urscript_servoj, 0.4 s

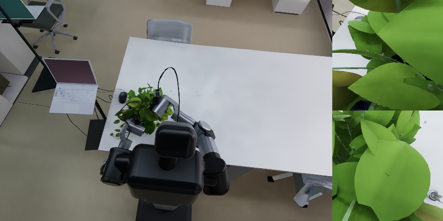R joints -73 -6 46 -68 -33 80 -40, 490 107 171, 47 20 -86, 26 -96 -8, 60. L joints -8 19 -10 -118 -6 72 51, 457 260 125, 73 15 -66, 28 -96 8, 14. Camera -190 -2 1410, 48 3 -88, 10 -99 2
servoj([-1.2810, -0.0986, 0.7951, -1.1810, -0.5689, 1.3982, -0.7019]) # right
rq_move(108) # right
servoj([-0.1474, 0.3290, -0.1759, -2.0619, -0.1023, 1.2639, 0.8901]) # left
rq_move(221) # left

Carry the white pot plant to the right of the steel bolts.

servoj([-1.2915, -0.0957, 0.8080, -1.1649, -0.5758, 1.3858, -0.6981]) # right
rq_move(110) # right
servoj([-0.1444, 0.3233, -0.1870, -2.0699, -0.0938, 1.2707, 0.8960]) # left
rq_move(255) # left
